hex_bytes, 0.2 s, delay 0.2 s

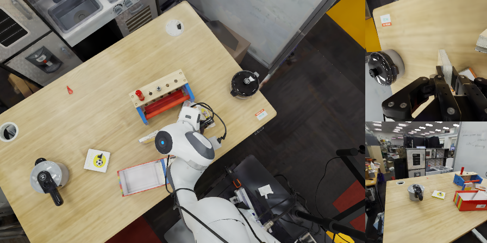R 101 942 170, 46 83 31, -75 55 -38, 13. Camera 1044, 0 98 19, 100 0 0

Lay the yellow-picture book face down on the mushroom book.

7AC8D789085A7FC7EAFFF
